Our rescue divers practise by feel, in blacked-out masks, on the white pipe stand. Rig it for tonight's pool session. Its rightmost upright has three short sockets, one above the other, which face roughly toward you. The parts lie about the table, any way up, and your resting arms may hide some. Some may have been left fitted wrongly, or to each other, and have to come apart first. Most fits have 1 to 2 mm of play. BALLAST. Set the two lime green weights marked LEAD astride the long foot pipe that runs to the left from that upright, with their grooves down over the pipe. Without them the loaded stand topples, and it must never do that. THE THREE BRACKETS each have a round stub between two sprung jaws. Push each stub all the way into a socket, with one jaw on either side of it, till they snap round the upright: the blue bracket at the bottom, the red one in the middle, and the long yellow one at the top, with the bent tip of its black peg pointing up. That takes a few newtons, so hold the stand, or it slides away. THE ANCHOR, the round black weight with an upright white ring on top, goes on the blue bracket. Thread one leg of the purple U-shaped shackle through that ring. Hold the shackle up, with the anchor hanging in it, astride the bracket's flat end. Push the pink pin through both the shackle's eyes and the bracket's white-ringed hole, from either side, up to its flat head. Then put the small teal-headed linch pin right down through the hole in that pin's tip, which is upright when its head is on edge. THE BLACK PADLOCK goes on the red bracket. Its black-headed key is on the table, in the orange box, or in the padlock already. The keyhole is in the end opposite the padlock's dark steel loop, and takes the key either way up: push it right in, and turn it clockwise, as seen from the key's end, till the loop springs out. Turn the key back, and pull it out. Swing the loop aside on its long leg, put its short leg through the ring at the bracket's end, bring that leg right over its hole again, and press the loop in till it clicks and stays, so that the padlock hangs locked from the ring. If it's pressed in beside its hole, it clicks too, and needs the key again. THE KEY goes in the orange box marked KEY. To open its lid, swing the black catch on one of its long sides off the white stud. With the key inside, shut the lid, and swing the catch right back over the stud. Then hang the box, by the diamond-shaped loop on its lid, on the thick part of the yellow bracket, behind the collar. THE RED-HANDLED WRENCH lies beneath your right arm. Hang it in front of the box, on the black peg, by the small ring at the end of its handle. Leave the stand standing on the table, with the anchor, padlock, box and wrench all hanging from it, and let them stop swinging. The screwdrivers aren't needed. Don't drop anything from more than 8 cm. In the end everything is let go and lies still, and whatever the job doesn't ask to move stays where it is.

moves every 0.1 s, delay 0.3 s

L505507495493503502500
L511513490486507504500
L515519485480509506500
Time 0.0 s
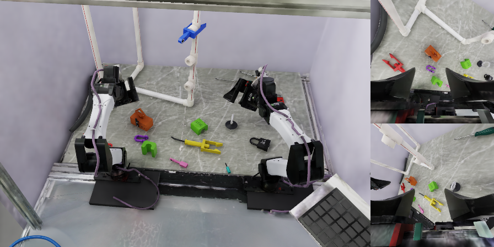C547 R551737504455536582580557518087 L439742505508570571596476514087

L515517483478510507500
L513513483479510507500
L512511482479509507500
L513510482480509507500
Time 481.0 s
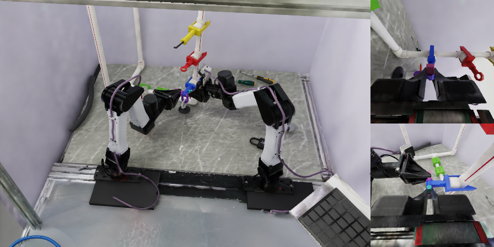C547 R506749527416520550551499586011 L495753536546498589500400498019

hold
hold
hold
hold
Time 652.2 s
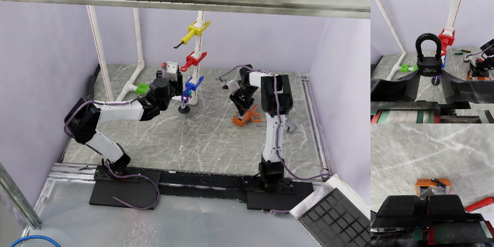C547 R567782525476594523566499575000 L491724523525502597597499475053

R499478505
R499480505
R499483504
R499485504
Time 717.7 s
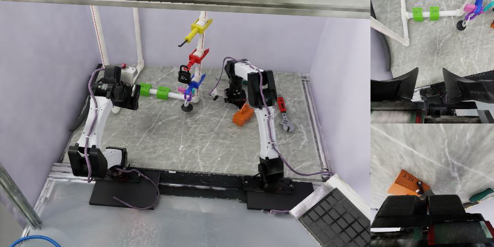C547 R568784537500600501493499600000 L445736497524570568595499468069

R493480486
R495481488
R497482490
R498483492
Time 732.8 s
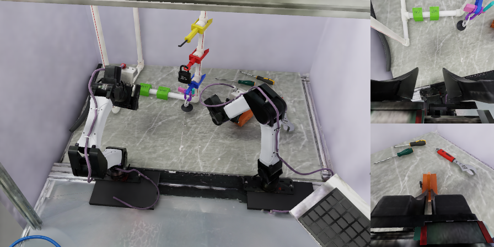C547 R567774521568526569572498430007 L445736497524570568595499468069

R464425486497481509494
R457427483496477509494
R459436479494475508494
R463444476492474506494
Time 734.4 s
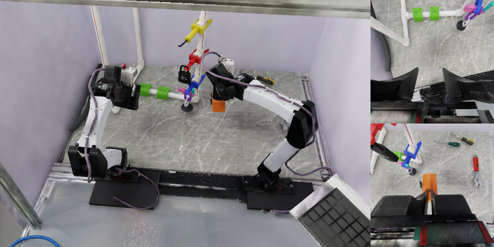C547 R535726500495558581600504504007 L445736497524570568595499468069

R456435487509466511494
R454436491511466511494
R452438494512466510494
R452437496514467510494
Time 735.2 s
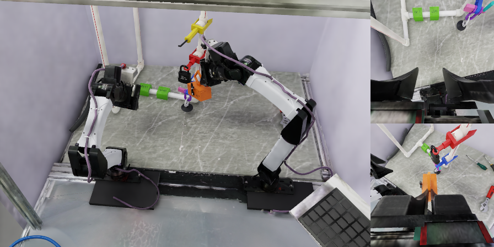C547 R514704496450555568584510554007 L445736497524570568595499468069

R465435504521476515494
R466433506523475515494
R466430508524475516494
R472432507523479516494
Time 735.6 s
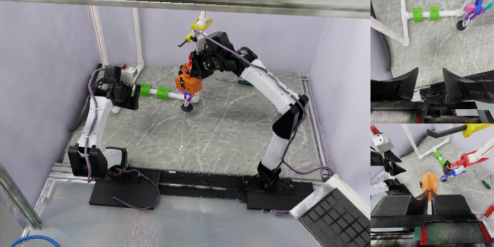C547 R505697499435549558569508572007 L445736497524570568595499468069

R480439506520483515494
R490448501517487514494
R494449501515489514494
R495449503515491514494
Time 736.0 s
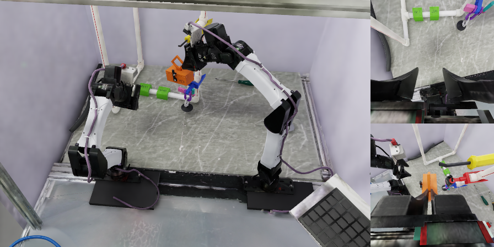C547 R499692503426543552559504581007 L445736497524570568595499468069

R495450504515492513494
R493450502515492513494
R493451499515492513494
R493452497514492513494
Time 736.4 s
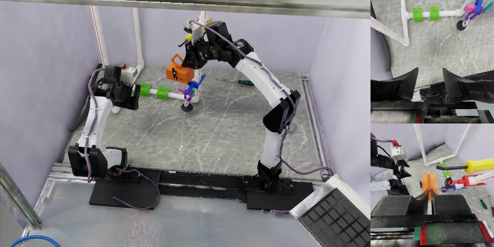C547 R500691505424542550557504582007 L445736497524570568595499468069

R492452495514492513494
R492452495514492512494
R492453496514493512494
R493455497514494512494
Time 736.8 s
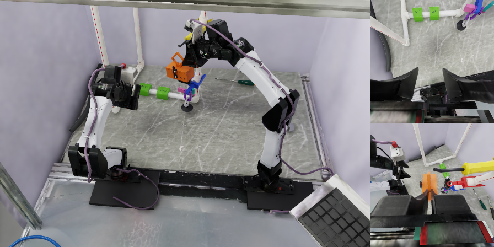C547 R500691506424542550556504583007 L445736497524570568595499468069

R494465499511495510494
R496474500509497508494
R498478500507499506494
R500482500506500505494
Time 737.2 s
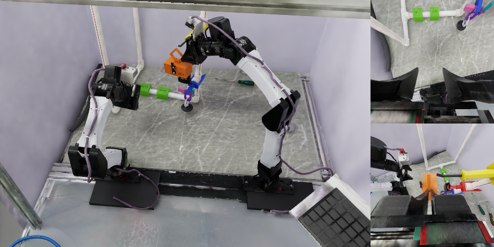C547 R498684505419535548552502586007 L445736497524570568595499468069

R502486499504501504494
R502490498503501503494
R502494498
hold
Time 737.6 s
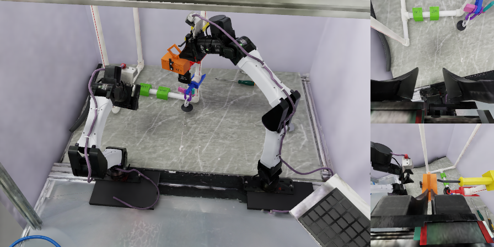C547 R497681505417529548550500587007 L445736497524570568595499468069

R499508502
R499512503497501497494
R499512504497501497494
R499512504497501497494
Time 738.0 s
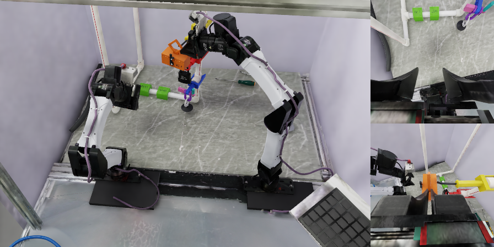C547 R498676504416523549550498587007 L445736497524570568595499468069

R499512503497501497494
R498512503497501497494
R498511503497501497494
R499509503497500498494
R499508503
R499505502
hold
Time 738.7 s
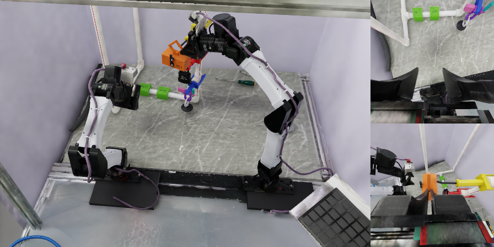C547 R498678504417525549550499586007 L445736497524570568595499468069

hold
hold
hold
R502500504
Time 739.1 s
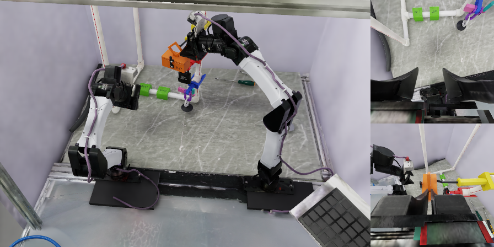C547 R498679505417527549551499586007 L445736497524570568595499468069

R504501508500501501494
R506502511
R505502512
R505501513500500501494
R505499515
R506499516502498502494
R506497516503497502494
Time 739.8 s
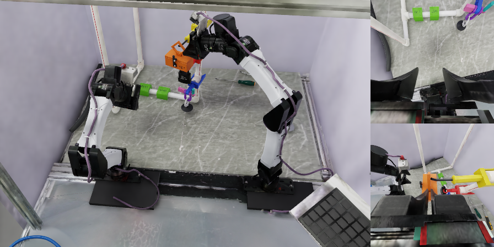C547 R501681509419529551554501584007 L445736497524570568595499468069

R504494510504496503494
R501493508504496503494
R499493506504495502494
R499494506504495502494
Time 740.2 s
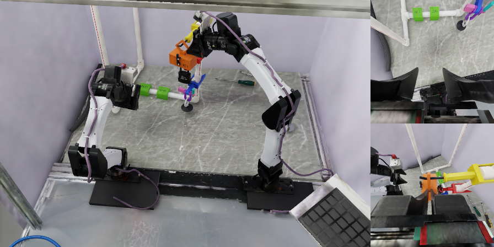C547 R505684515421530553556502583007 L445736497524570568595499468069

R498494504504496502494
R499491504505496502494
R499489503505496502494
R500490504505496502494
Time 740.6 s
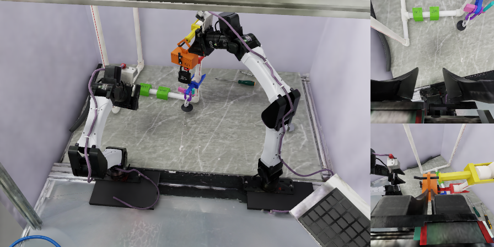C547 R506685518420530552555503583007 L445736497524570568595499468069

R500491506505496502494
R499489503505496502494
R497488500505496502494
R496487498505496502494
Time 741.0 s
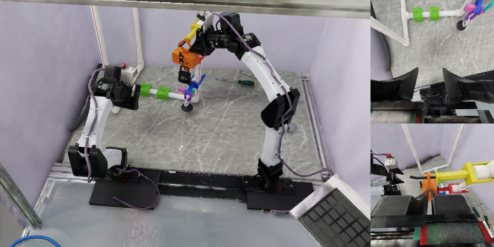C547 R507686520420530552555503583007 L445736497524570568595499468069

R497486497505497502494
R497486497505497502494
R497486497505497502494
R497486497505497502494
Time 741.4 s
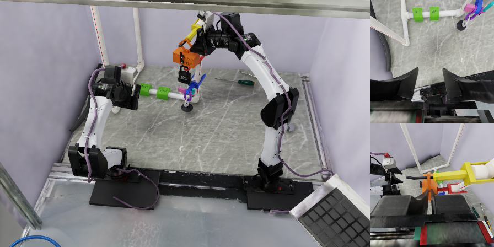C547 R507686521420530551555503584007 L445736497524570568595499468069

R497487497504497502494
R498491498503498502494
R499496500
hold
R500503501
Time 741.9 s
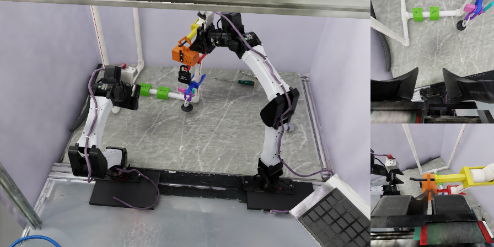C547 R506682520418527550552501585007 L445736497524570568595499468069

R500503500
R501504500
R501504500
R501504500
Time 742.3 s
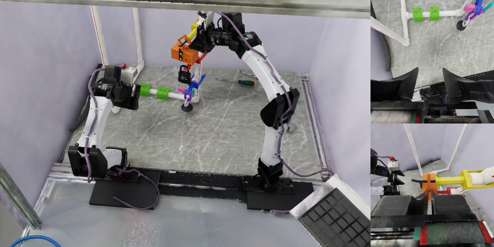C547 R506682520417526550552500586007 L445736497524570568595499468069

R500504500
R500503500
R501503500
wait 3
R501498499
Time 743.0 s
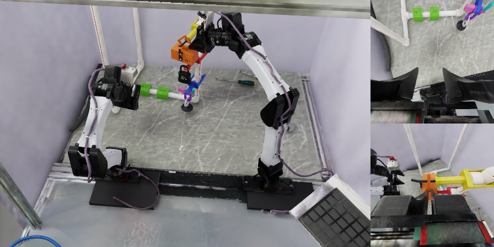C547 R506683520417526550552501586007 L445736497524570568595499468069

R501497499
R502497501
R504496503
R505495504
R506494505
R504494503
R501495501
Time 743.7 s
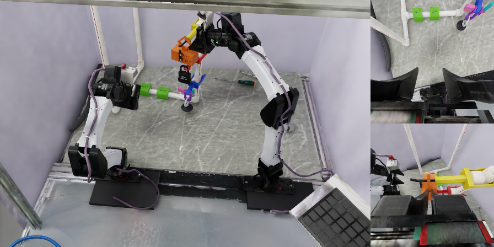C547 R506683521418527550552501585007 L445736497524570568595499468069

R499498500
R499500500499497499494
hold
hold
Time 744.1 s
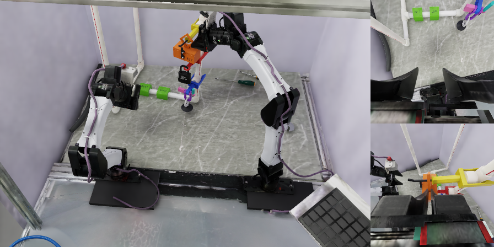C547 R508681522418526551553500585007 L445736497524570568595499468069

R500502499
R500501498
hold
hold
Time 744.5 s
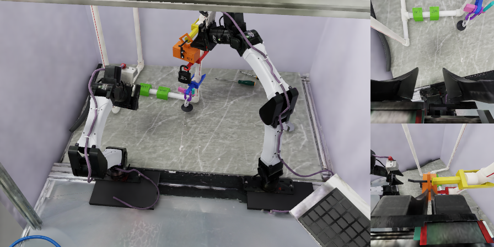C547 R508682522417527549551501586007 L445736497524570568595499468069

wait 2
R500499502
R501500505
R502500507
R504501510
R505502511
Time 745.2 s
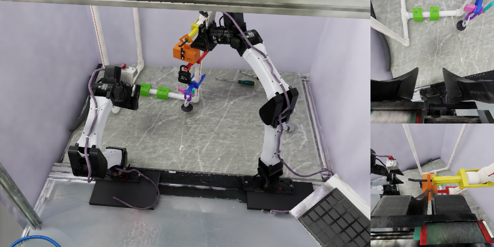C547 R508681522417527549551501586007 L445736497524570568595499468069

R506502511
R506502510
R507502511
R506502510
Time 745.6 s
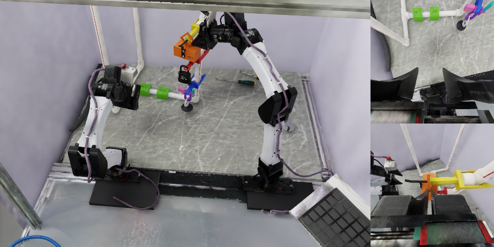C547 R509681525417526550551500586007 L445736497524570568595499468069

R506503509
R505504508
R504506506
R503508505
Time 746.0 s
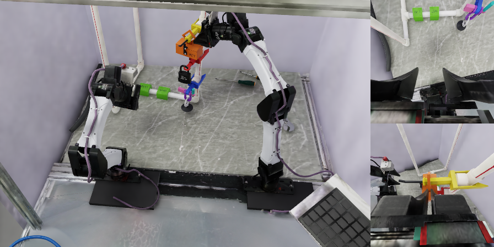C547 R511681528417526550552500586007 L445736497524570568595499468069

R502508503
R501507502
R500508502
R500507502
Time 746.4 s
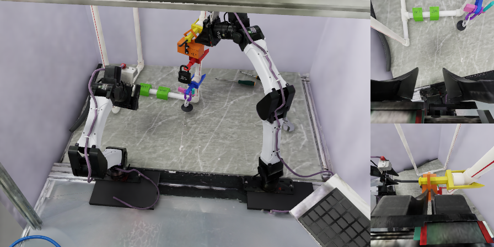C547 R512682530417526550552500586007 L445736497524570568595499468069

R500507502
R500507502
R500506502
R501502501
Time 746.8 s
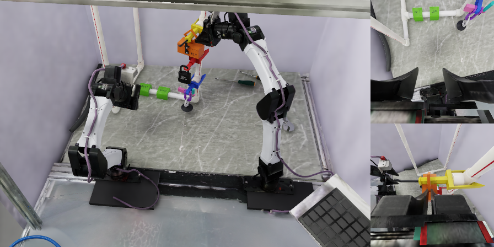C547 R512682530417526549551500586007 L445736497524570568595499468069

hold
hold
R502499499
R502499499
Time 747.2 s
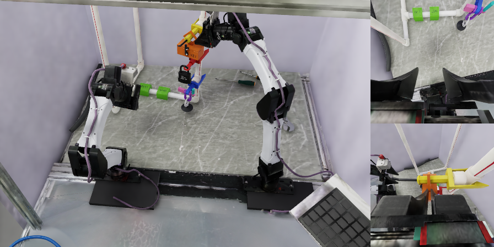C547 R512684531417527548550501586007 L445736497524570568595499468069

R502499499
R502499499
R501499499
R502499499
R502499499
R502499499500501499518
R501499499500501499518
R501499498500500499516
R501503499
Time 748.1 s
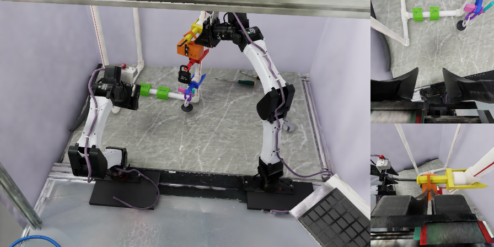C547 R512684531417526549551501586007 L445736497524570568595499468069

R500506500
R499508501497500499500
R499508501497500499500
R499508501496500499500
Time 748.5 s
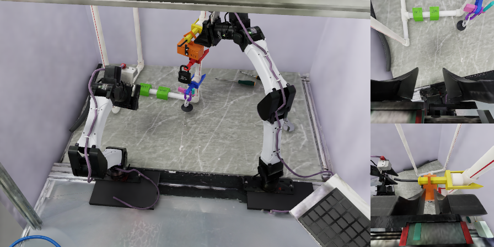C547 R512681530417524550551498586024 L445736497524570568595499468069

R499507501497500499500
R499507501497500499500
R498508502
R498508503
R498507503
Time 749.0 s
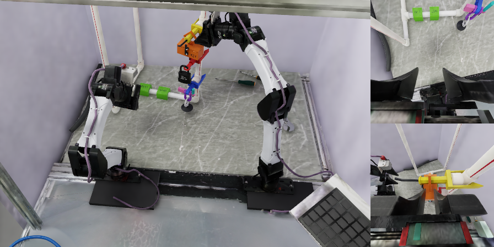C547 R512681530417525550551499586024 L445736497524570568595499468069

R498506503
R498505503
R499503502
hold
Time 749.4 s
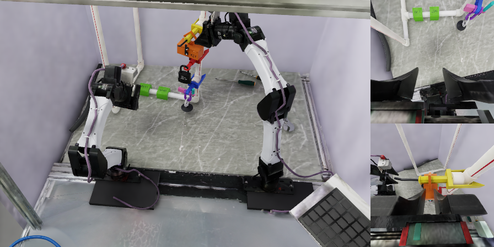C547 R512682530417526549551500586024 L445736497524570568595499468069

hold
R500498499
R500498499
R501498499
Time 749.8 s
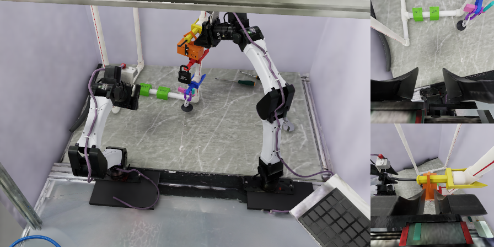C547 R512684531417527549551500586024 L445736497524570568595499468069

R501498499
R501498499
R500498499
R500498499
R500498499
R513495492500500500532
R526491485500500500532
R526491483500500500523
R534495479498500499500
R535501476497499498500
R529508480496499497500
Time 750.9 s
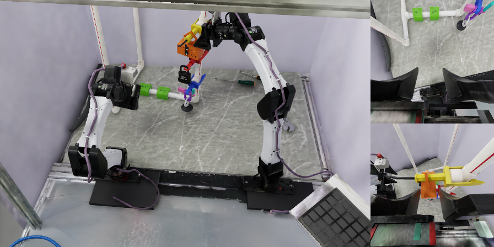C547 R517683531419528551554501584056 L445736497524570568595499468069

R529521487492501496500
R527529492490502494500
R529537496487504493500
R532540497486505493500
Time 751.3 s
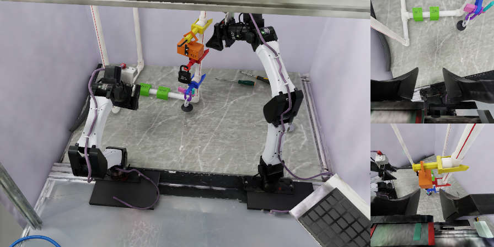C547 R528682527422530555558502582056 L445736497524570568595499468069

R533541497486506493500
R533541497486506492500
R533539496487506492500
R534537497488507492500
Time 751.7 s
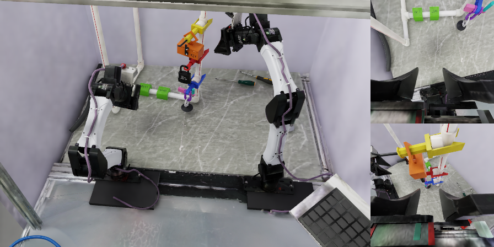C547 R537693528427541555563509577056 L445736497524570568595499468069

R534541498487507492500
R535542498486508491500
R535542499486507491500
R535544500486507491500
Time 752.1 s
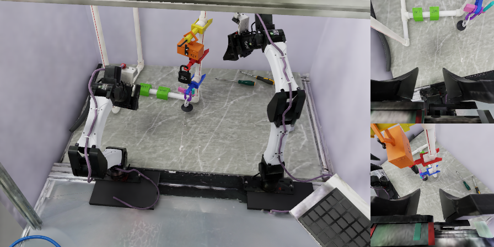C547 R547703529435552555570513570056 L445736497524570568595499468069

R535548502484507491500
R535553503482508491500
R535552503482508492500
R535551501483508492500
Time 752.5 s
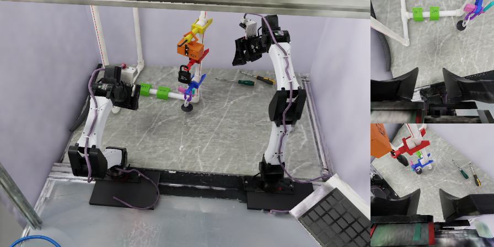C547 R558711530445562556578514561056 L445736497524570568595499468069

R536549499483508492500
R535548499483508492500
R535548499483507492500
R535549499483507492500
